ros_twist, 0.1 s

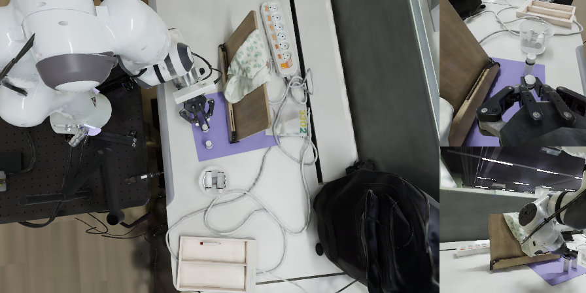R 402 -109 73, 22 -79 -57, -96 -27 0, 22. Camera 435 -314 1084, 1 12 -99, 99 -12 0

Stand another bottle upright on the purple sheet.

twist: {linear: {x: 0.000, y: 0.000, z: 0.000}, angular: {x: 0.00, y: 0.00, z: 0.00}}
gripper: {position: 0.000}
